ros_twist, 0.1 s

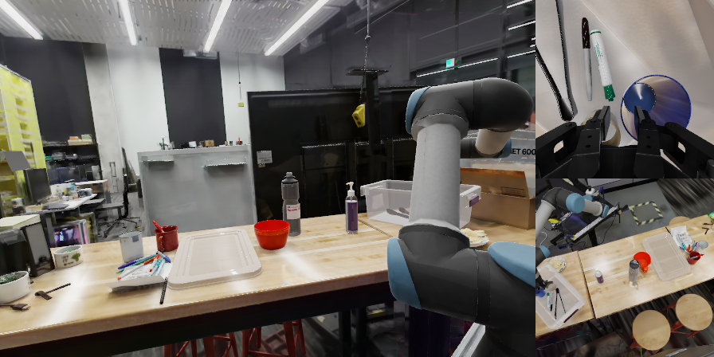R 336 -738 107, 5 -17 -98, -71 -70 9, 28. Camera -25 535 382, 76 -63 -13, -64 -76 -6

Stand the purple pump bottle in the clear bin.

twist: {linear: {x: 0.050, y: 0.106, z: 0.183}, angular: {x: 0.02, y: -0.10, z: 0.23}}
gripper: {position: 0.028}
